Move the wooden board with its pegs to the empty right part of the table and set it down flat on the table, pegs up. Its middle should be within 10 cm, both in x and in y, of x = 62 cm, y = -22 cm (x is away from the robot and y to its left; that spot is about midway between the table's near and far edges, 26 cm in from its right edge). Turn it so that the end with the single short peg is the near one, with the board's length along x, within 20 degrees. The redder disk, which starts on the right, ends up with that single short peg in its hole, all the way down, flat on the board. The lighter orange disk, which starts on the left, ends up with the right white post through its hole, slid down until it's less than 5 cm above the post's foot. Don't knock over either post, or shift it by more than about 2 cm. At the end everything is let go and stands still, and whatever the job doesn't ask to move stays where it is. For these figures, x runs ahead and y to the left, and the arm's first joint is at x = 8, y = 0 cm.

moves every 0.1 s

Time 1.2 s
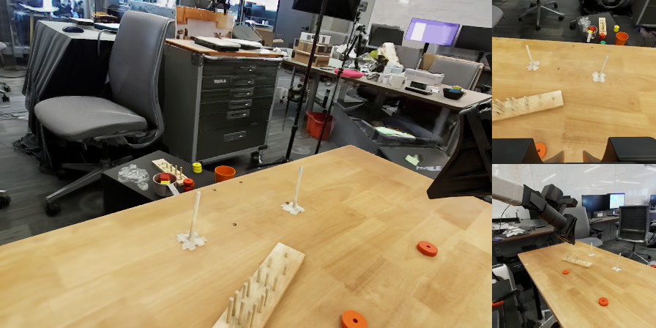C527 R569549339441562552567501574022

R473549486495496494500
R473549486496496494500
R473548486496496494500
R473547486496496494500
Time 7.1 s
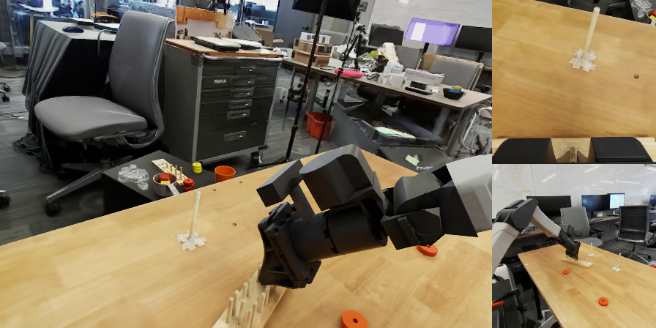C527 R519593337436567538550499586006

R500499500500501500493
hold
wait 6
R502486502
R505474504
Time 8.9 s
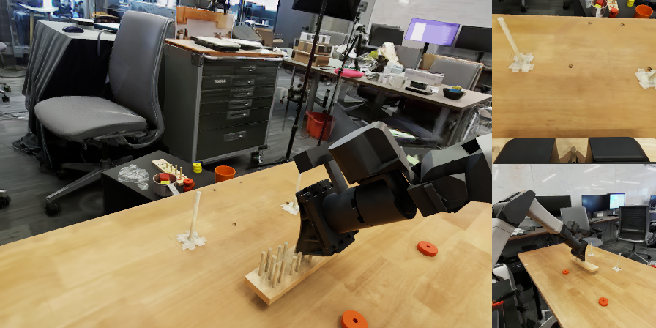C527 R536588350453569555575499566004

R538481523501520503497
R540480525502521503497
R537481521502519503497
R538482522502519502497
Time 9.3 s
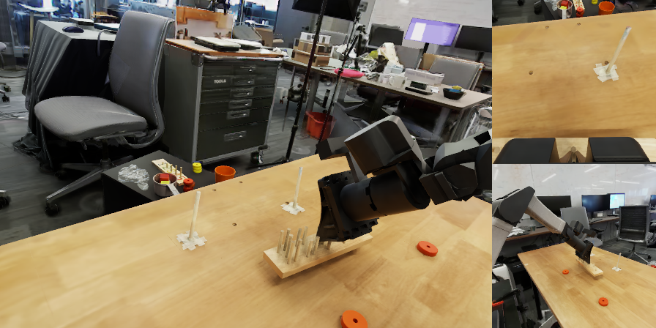C527 R546586359464569563586499550004

R540483522501520502497
R537484520501518502497
R539484522502519503497
R541484522502520503497
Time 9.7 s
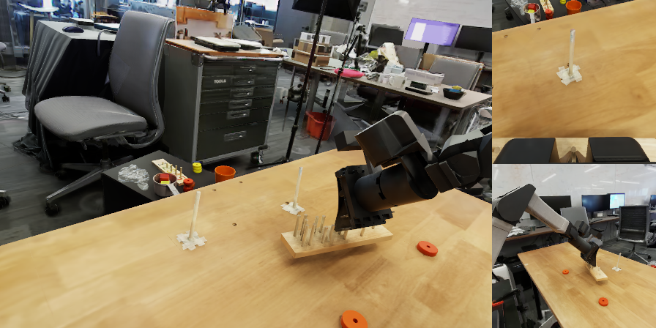C527 R556586366477569569594498534004

R538485518502519502497
R539485520502520502497
R539485521503520502497
R535484520503518503497
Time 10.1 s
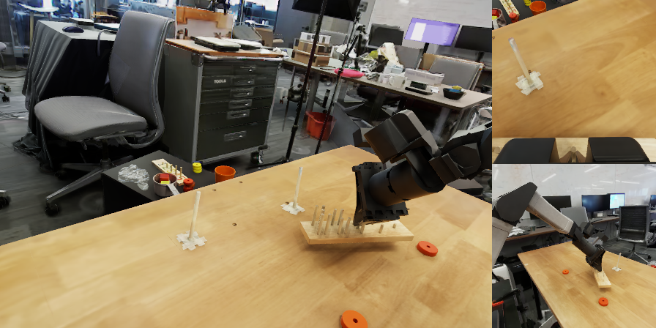C527 R568586373491570571599497515004

R536483523504519503497
R537483524503520503497
R531482522504518503497
R531481526505519504497
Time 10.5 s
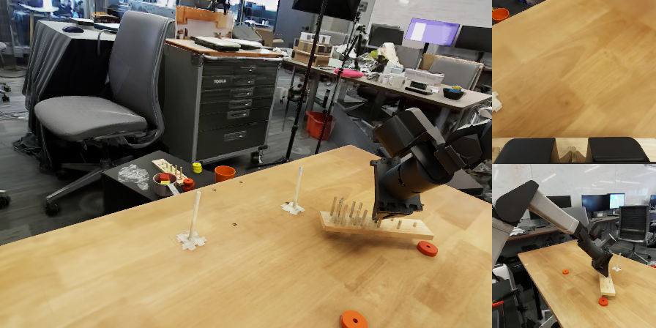C527 R580586380505570572600496496004

R532484527505520504497
R530489524504519503497
R532494525503520502497
R534499524502520501497
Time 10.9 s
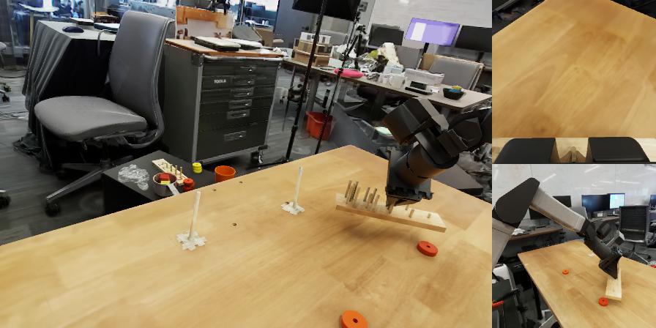C527 R589582387518568571597499477004

R531502521502518501497
R534502523502519501497
R535501524502520501497
R531500523503518501497
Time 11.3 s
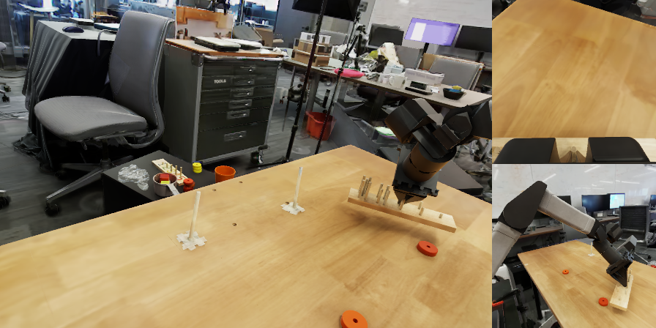C527 R600584394531568566591498459004

R533500524503519501497
R534501524503520501497
R530501522503518501497
R531502521503518501497
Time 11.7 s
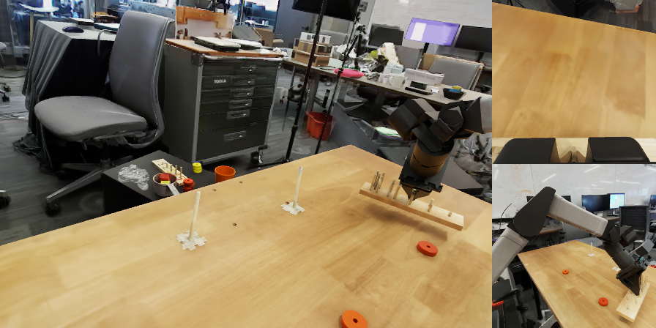C527 R611585401543568559582498443004

R529502519503517500497
R524502518503516501497
R519507515503513500497
R514510511503509501497
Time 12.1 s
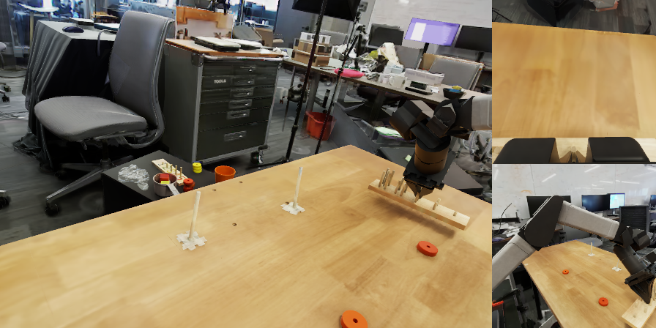C527 R618586407551568553573499431004

R511511507502507500497
R508508504501505500497
R506507503502503500497
R505506502
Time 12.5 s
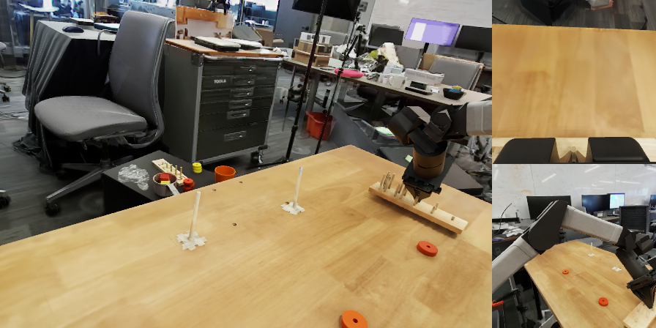C527 R619589409552568552570501429004

R505508500
R507513496
R508516495498502498497
R508516494497502497497
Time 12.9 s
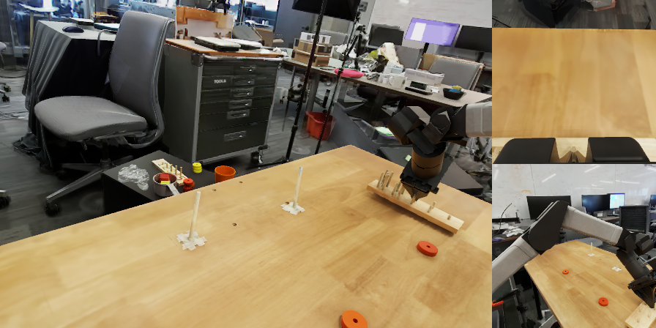C527 R618590410552567553570503429004

R508515494498502497497
R508512495498501498497
R507508495
R507508495
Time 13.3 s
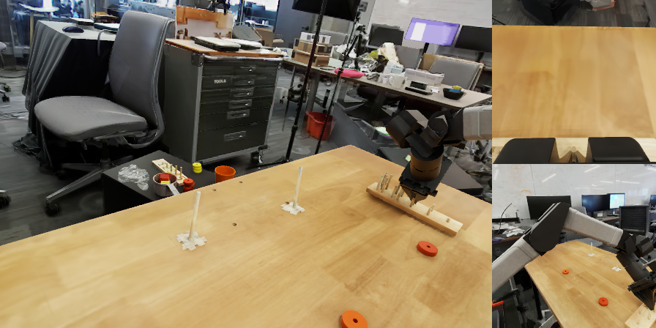C527 R619591410552567553570502428004

R507507494498501498497
R507507494498501498497
R506505495
R504502498
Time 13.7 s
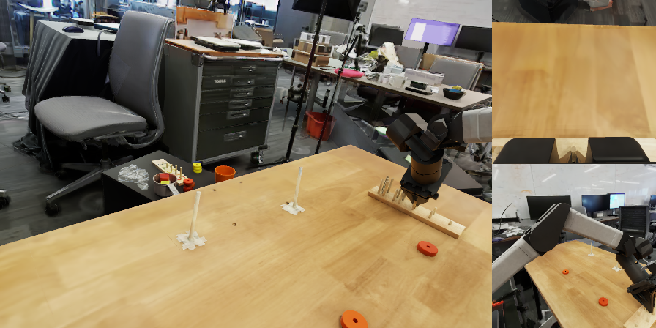C527 R620593409553567552569500428004

R503501498
R502501498
R502501498
R501501498
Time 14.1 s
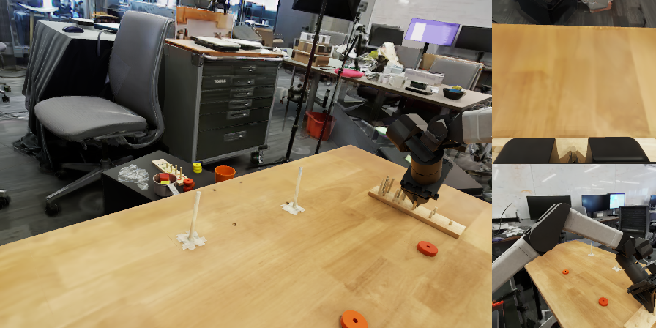C527 R620593409554566552569500428004

R501501498
R501501498499500500518
R501501498499500500518
R500500499499500501516
R496499501
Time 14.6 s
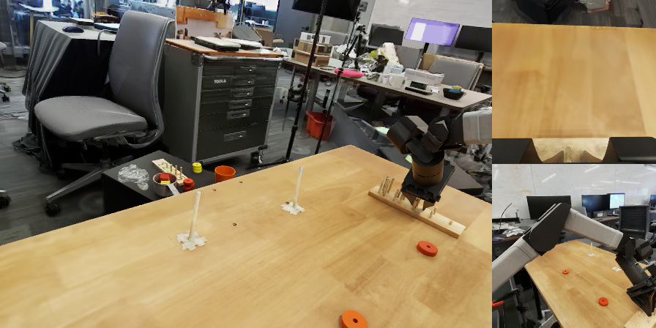C527 R621593408555566551569499427023

R496499501
R496498501
R496489503502499502500
R495480505504499503500
R494471506506499504500
R494461507508499504500
R489456503506499502500
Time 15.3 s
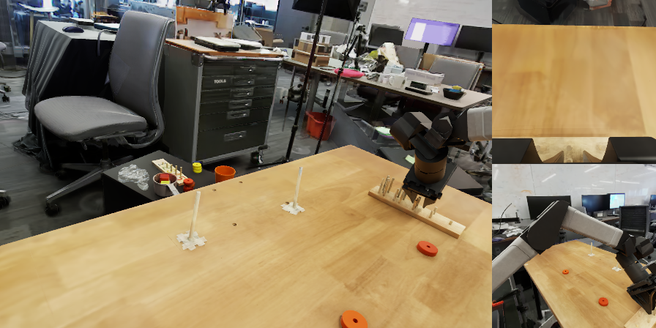C527 R621591408553568551569501428023

R484455498503499500500
R480457496502499499500
R475456500504500500500
R475466494506493501500
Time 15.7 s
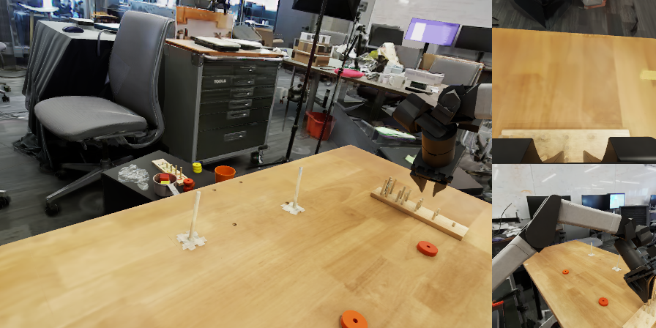C527 R619580404553569549569497428023

R479478491508486501500
R489488476504480498500
R494483470502476496500
R493479471503474496530
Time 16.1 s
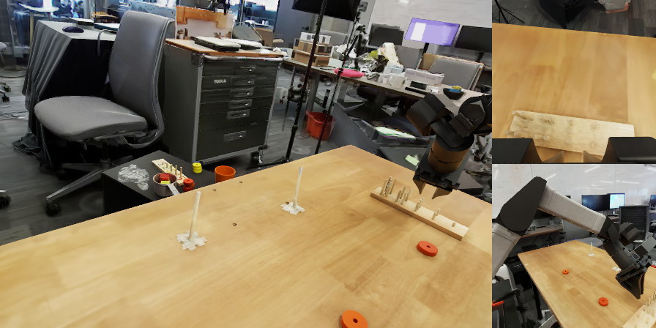C527 R617580399543567561580504440030

R491479471503472495530
R490485470502471495517
R490490469501471494500
R490494470502471494500
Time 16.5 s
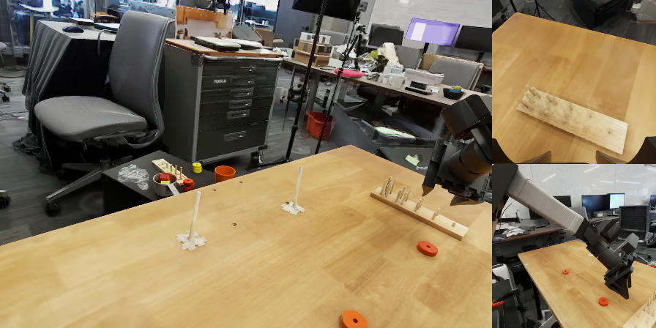C527 R616578389526564573592506462053

R489494471503471495500
R490496472503472495500
R491497473503472495500
R491499474503472495500
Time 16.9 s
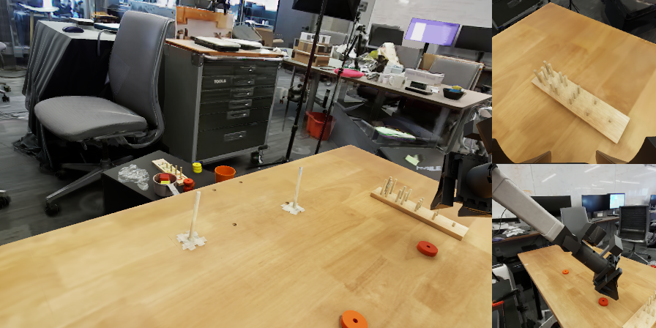C527 R615579380507561579599505487053

R490500474504471495500
R490502475504471496500
R491503476504472496500
R492500484503479497500
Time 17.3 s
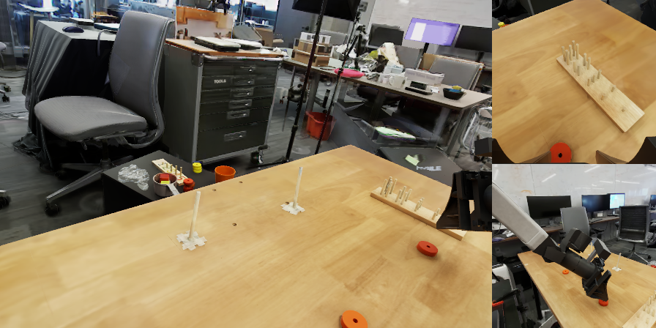C527 R613583371486560579599504514053

R494499487504482497500
R493497490505484498500
R495498490505485498500
R496497493505487498500
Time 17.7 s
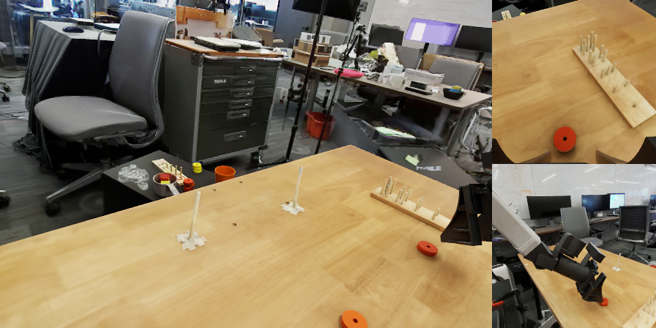C527 R612585366475560576596503529053

R496496495505489498500
R496495496505490498500
R496495497505491499500
R497495497505491499500
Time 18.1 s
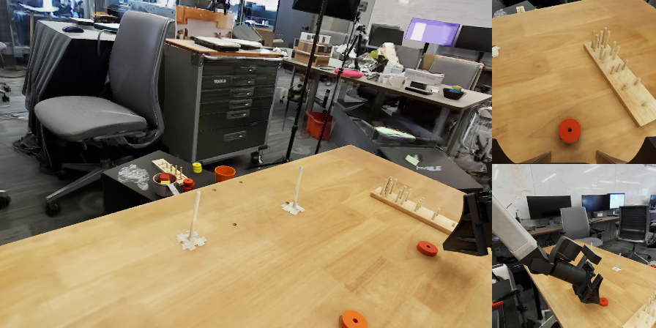C527 R611587363468559574593502538053

R497495497505492499500
R497494500505494499500
R497492502504496499500
R498491504504498499500
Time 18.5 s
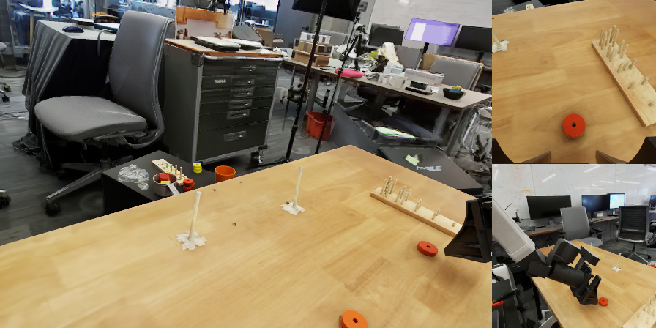C527 R611588362464559573590502543053

R498490505504499499500
R499491505504500499500
R499491505504500499500
R499492505504500499500
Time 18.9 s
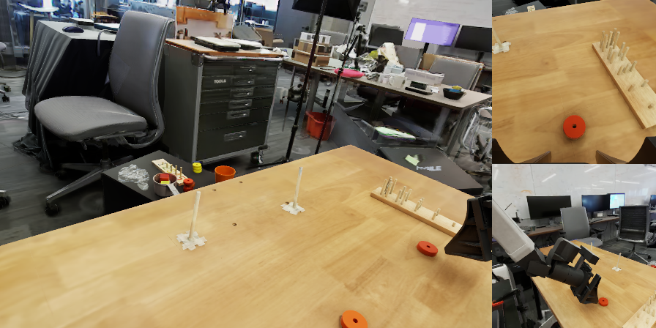C527 R611587362464558573590502543053

R499494504503500499500
R499496504
R500496503
R500497503
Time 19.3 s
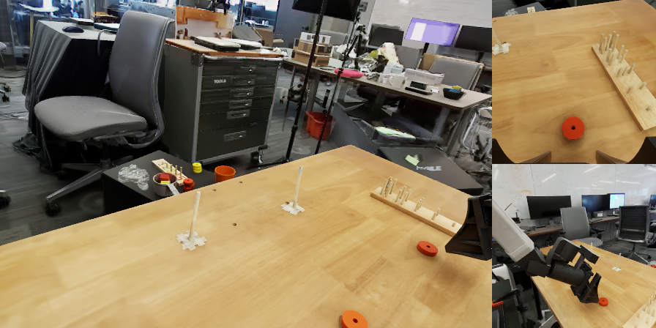C527 R611586362464557574590500544053

R500497503
R499498502
R499498502
R499498502
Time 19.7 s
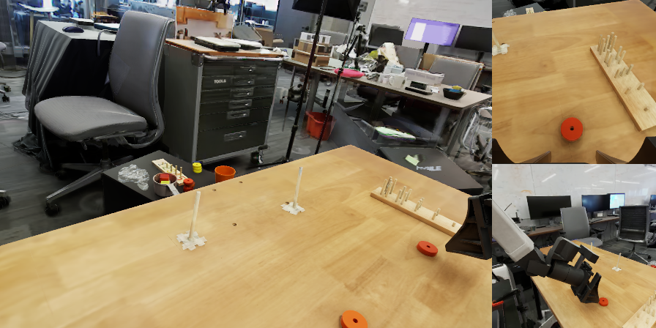C527 R611586363465557574590500543053

R499498502
R499498502
R499498502
R499498501
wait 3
R494506508
R490512514
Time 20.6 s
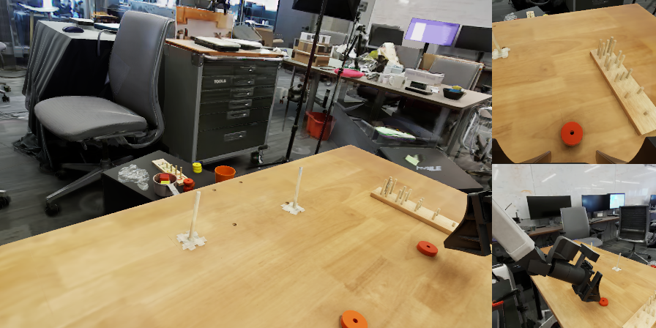C527 R610585365464554576590500543053

R491515512
R494525505496499498500
R495525503496499498500
R493524505497499499500
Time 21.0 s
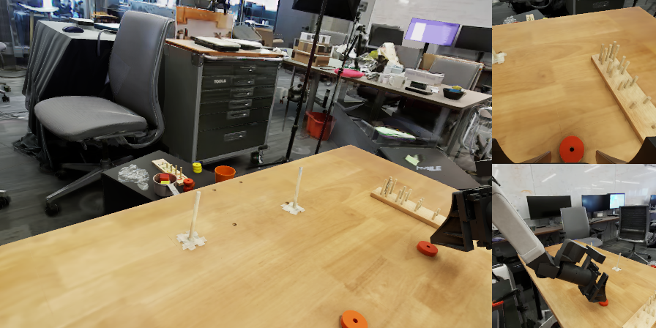C527 R608588370464554576590500543053

R494521503497499499500
R496520500497499499500
R496520499497499499500
R497521498496499498500
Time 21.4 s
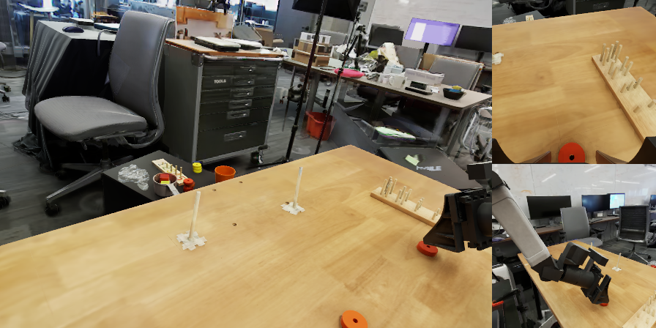C527 R607590372464553577590500543053

R497522498496499498500
R497521498496499498500
R497518497497499499500
R498516496497499499500
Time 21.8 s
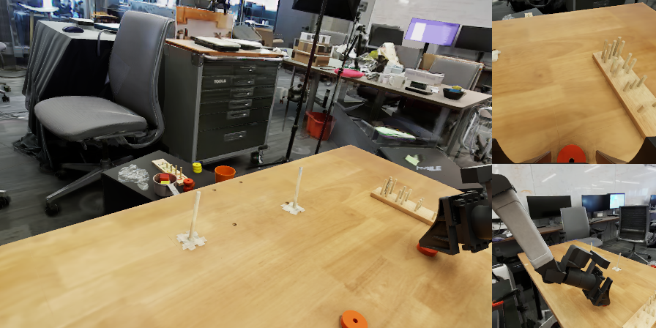C527 R606592373464553576590500543053

R498514495497499499500
R499515494496499498500
R499514494496499498500
R499514494496499498500
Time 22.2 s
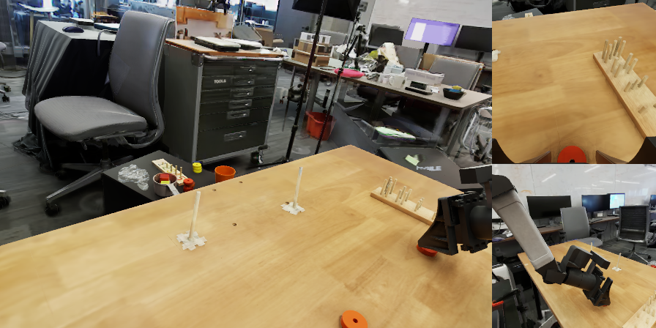C527 R606593373464554576590500543053

R499512494497499499500
R500508496
R500504497
R500502498
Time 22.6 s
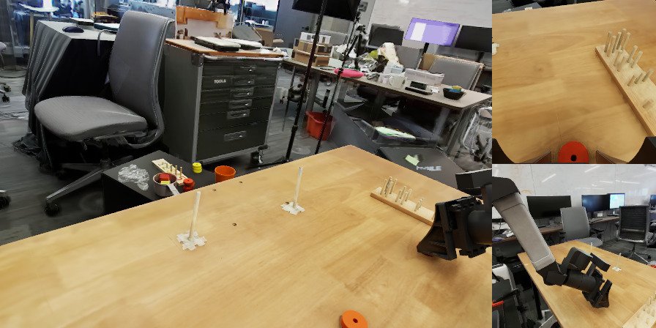C527 R606596372464555575590500544053

R500502498
R500502498
R500502498
R500501498
R501501498
R501501498
R501501498
R501502498
R501502498
R501502498
R501502498
hold
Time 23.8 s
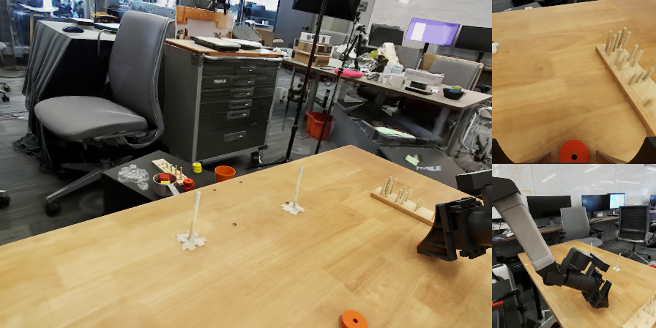C527 R606596372464556575590500544053

hold
hold
hold
R500500500500500500472
R500500500500500500472
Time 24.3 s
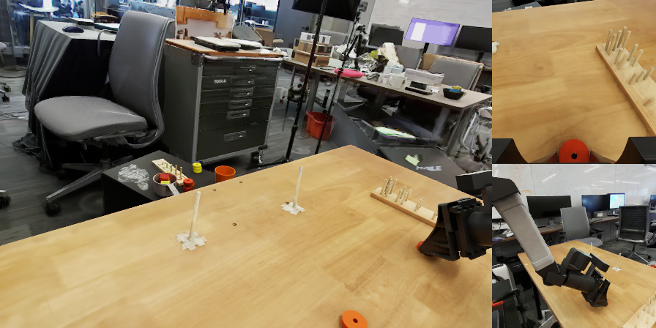C527 R606596372464556575590500544036

R500500500500500500487
R500500500500500500493
R500500500500500500493
R500500500500500500493
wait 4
R499490503502500501490
R498481505504500502490
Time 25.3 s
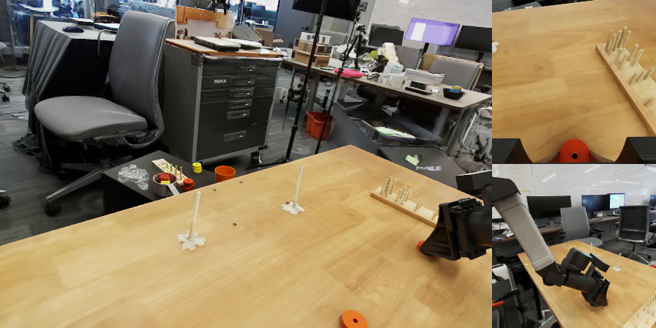C527 R606596371464556575590500544033

R509474512505504502490
R521467519506507502504
R525465521507509502500
R531466527507511503490
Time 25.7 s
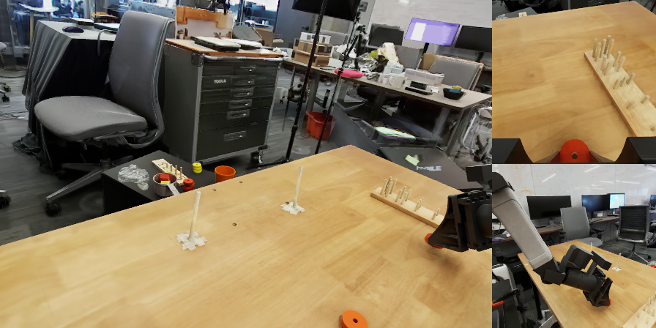C527 R611591374467554578592500539033

R533467528507511503490
R535467530507511502490
R534469534508511503504
R531471536509510503500
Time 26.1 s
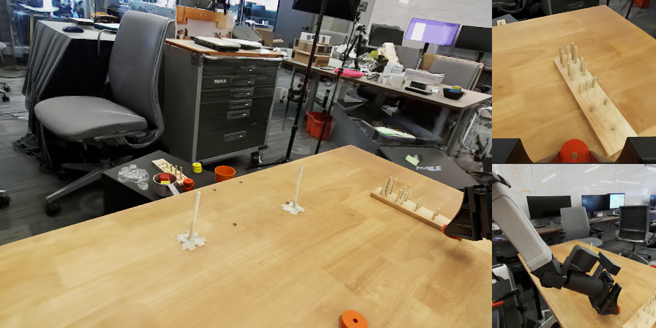C527 R622589380476552582596500528033

R528476533509509502490
R520481527507507502490
R516491522505506501490
R514497520503505501504
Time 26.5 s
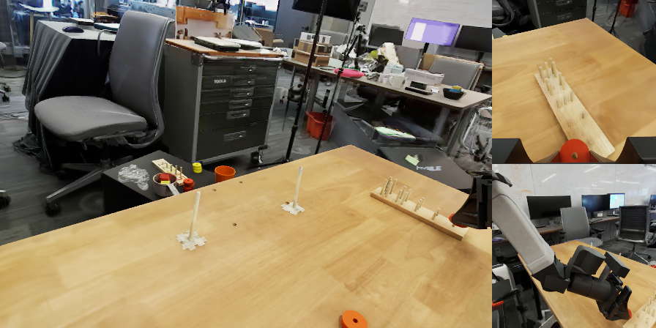C527 R628586385481548586598500522033

R514498519503505501500
R513495518504505501490
R509494517504504501490
R507496516503503501490
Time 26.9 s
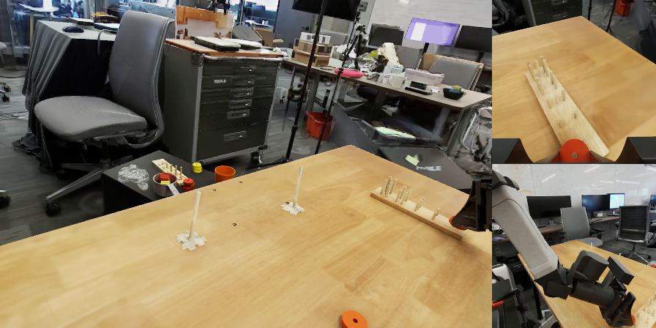C527 R630589387483548586598500520033

R506497515503503501504
R506498514503503501500
R505497514503502501490
R506495513503502501490
